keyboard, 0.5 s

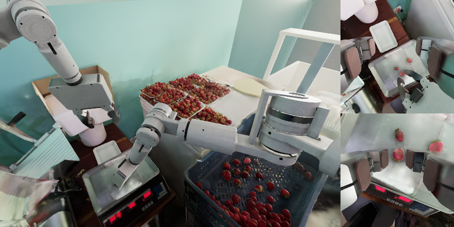R -228 733 414, -36 90 23, 54 0 84, 45. L -297 481 545, -5 93 37, 99 0 13, 100. Base. Camera 874, 0 62 78, 100 1 0

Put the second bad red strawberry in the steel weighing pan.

R> a1 r28 s1 z56
